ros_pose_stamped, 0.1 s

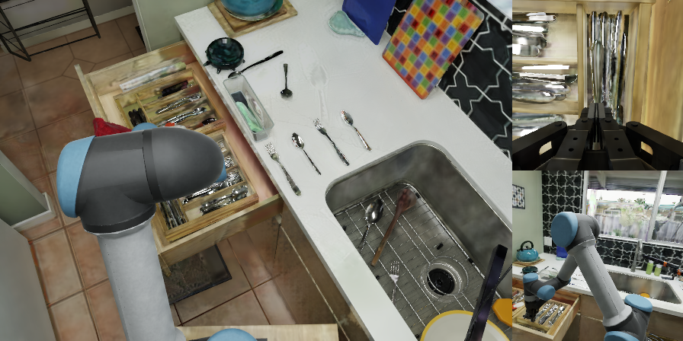R 527 226 -93, 1 0 -100, -44 90 0, 1. Camera -91 -41 1058, 51 -1 -86, -2 -100 0
pose: {position: {x: 0.5270, y: 0.2258, z: -0.0930}, orientation: {x: -0.223, y: 0.975, z: -0.001, w: 0.003}}
gripper: {position: 0.0013}

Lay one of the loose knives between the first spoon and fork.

pose: {position: {x: 0.5202, y: 0.2358, z: -0.1011}, orientation: {x: -0.223, y: 0.975, z: 0.000, w: -0.001}}
gripper: {position: 0.0000}
